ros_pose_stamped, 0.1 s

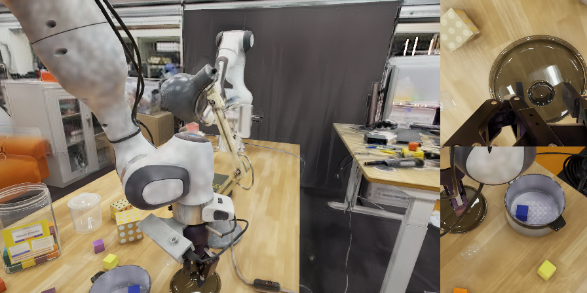R 516 -202 34, -1 0 -100, 24 97 0, 47. Camera 145 -470 504, 83 46 -31, 49 -87 2
pose: {position: {x: 0.5161, y: -0.2019, z: 0.0338}, orientation: {x: -0.120, y: -0.993, z: -0.001, w: 0.004}}
gripper: {position: 0.0466}

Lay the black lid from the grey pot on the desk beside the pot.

pose: {position: {x: 0.5164, y: -0.2029, z: 0.0440}, orientation: {x: -0.120, y: -0.993, z: -0.001, w: 0.004}}
gripper: {position: 0.0868}
